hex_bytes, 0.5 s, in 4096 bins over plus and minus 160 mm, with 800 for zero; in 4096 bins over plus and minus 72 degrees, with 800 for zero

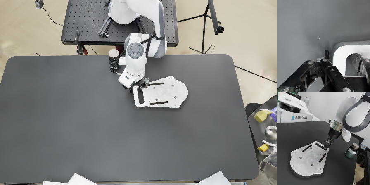R -12 1094 570, -1 100 0, 99 1 10, 45. Camera 1109, 0 89 45, 100 0 0

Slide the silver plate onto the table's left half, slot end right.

87B8478238047FA8447DB
